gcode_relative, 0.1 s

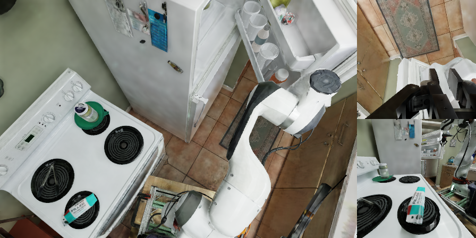R 516 -270 443, 28 -17 -94, 60 80 4, 21. Camera 101 75 1159, 34 8 -94, 23 -97 0

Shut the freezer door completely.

G91 G1 X-2.8 Y-20.8 Z2.6 A0.3 B0.3 C1.4 S10.3
